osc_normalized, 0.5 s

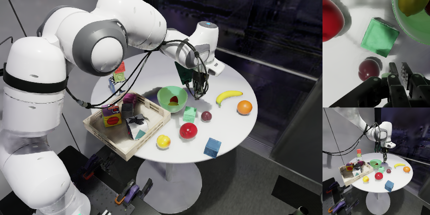R 658 -130 123, 3 1 -100, 72 69 3, 12. Camera -33 -419 773, 58 41 -70, 58 -81 0

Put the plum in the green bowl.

[0.006, -0.221, -0.167, -0.020, 0.027, -0.120, -0.73]
